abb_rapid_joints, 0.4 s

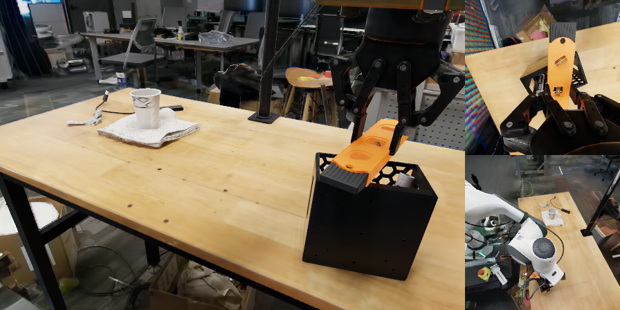R joints -34 6 -4 -115 1 122 -29, 455 -352 177, 0 0 -100, 17 99 0, 41. Camera 66 -368 327, 78 43 -45, 49 -87 3
MoveAbsJ [-34.2,6.4,-3.8,-115.0,0.7,121.6,-28.9], vmax, fine, tool0;
g_MoveTo 40.8;

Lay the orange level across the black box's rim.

MoveAbsJ [-34.4,6.6,-3.5,-115.1,0.6,121.8,-28.8], vmax, fine, tool0;
g_MoveTo 0.5;
